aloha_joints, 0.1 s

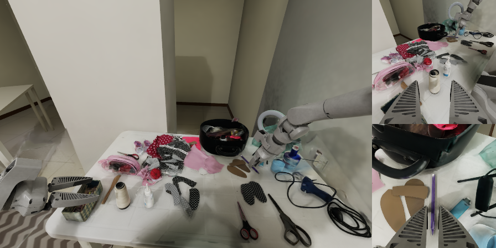R joints 34 -44 -144 -71 110 -33 7, 491 -341 17, 33 11 -94, 34 -94 0, 26. L joints 134 49 -57 -119 -40 16 -60, 209 349 171, 53 -63 -57, -76 -65 0, 79. Base. Camera -119 28 616, 87 0 -49, 1 -100 1
[2.334, 0.857, -0.998, -2.070, -0.689, 0.283, -1.055, 0.66, 0.592, -0.765, -2.509, -1.241, 1.928, -0.578, 0.117, 0.22, 0.000, 0.000, 0.000]

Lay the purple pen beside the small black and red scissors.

[2.334, 0.857, -0.998, -2.070, -0.689, 0.283, -1.055, 0.67, 0.592, -0.765, -2.509, -1.241, 1.928, -0.578, 0.117, 0.00, 0.000, 0.000, 0.000]
